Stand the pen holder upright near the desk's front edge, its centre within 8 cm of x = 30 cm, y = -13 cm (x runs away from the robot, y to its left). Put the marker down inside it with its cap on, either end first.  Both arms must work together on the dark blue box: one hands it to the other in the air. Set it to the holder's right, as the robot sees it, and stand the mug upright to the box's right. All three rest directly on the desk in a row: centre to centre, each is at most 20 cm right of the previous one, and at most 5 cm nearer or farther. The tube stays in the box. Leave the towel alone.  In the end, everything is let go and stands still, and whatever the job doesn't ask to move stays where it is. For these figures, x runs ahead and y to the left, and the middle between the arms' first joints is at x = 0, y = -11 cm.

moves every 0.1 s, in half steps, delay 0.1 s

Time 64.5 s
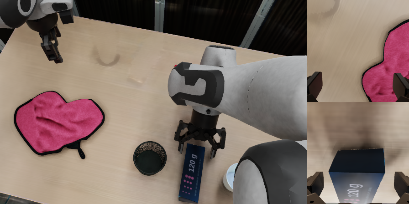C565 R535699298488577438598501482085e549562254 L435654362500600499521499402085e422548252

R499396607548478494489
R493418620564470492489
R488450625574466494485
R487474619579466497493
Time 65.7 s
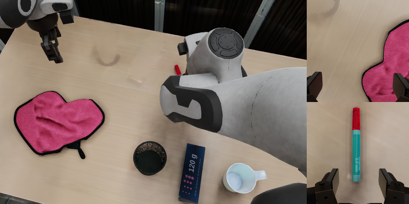C565 R532683354493595531596499527049e547555245 L435654362500600499521499402085e422548252

R498502500505500505500
R497500497503502505500
R499500494
R501500494
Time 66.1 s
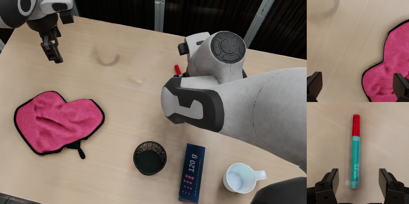C565 R532683354492594532596499528049e548555246 L435654362500600499521499402085e422548252

R503502493
R503502493
R501500496
hold
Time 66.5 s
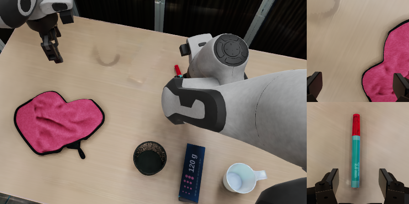C565 R532683354490594533596500527049e549555246 L435654362500600499521499402085e422548252

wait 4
R497518495
R492540491500502498500
R492572491
R493598495
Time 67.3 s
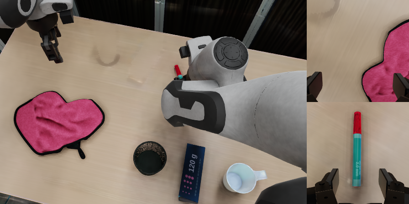C565 R532685353490594533596501527049e549556247 L435654362500600499521499402085e422548252

R494602501
R495596505
R496574511
R498552517
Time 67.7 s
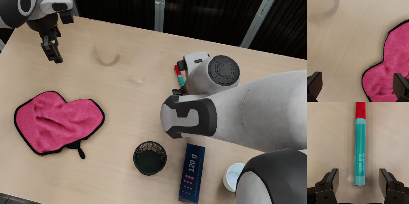C565 R531698350490594532596501528049e549561253 L435654362500600499521499402085e422548252

R496530521
R496516521
R496510519
R496510517
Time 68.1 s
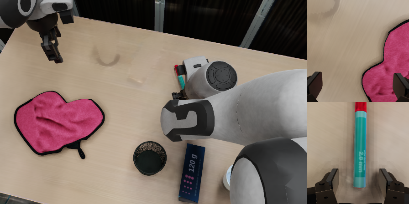C565 R531702350490594532596501528049e549564256 L435654362500600499521499402085e422548252

R496510517500502500460
R497512515500502500460
R497512515500504500460
R500512510500502500463
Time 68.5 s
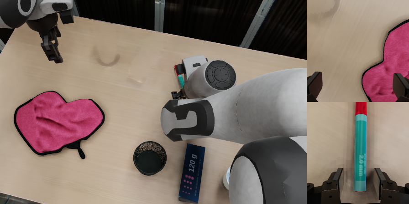C565 R531702351490594533596501527033e549564257 L435654362500600499521499402085e422548252

R499506506500502500472
R497504503500500500480
R498488500500500500485
R500474498500500500485
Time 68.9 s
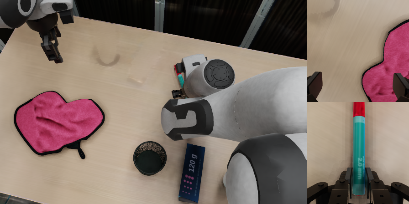C565 R531703353491594533596500526015e548565258 L435654362500600499521499402085e422548252

R500438498500500500485
R501406496
R500412490
R504430483
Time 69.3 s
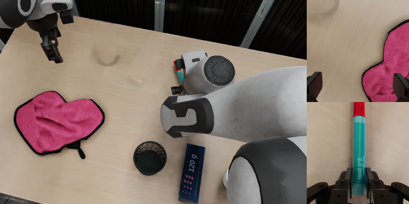C565 R530698355490593535596500526015e548564256 L435654362500600499521499402085e422548252

R507456476494500499490
R506478470494500499490
R506488470492500500490
R506488470494500499490
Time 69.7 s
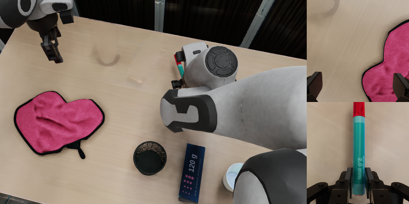C565 R530693356491593535596500527015e548561253 L435654362500600499521499402085e422548252

R505486474
R504484483
R502488489
R501494496
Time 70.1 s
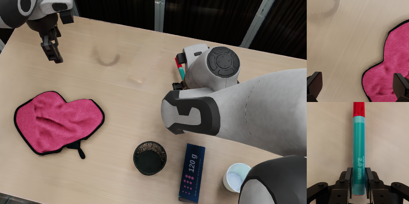C565 R531691353491594533596500526015e549559251 L435654362500600499521499402085e422548252

hold
R498504502
R499504504
R499504504
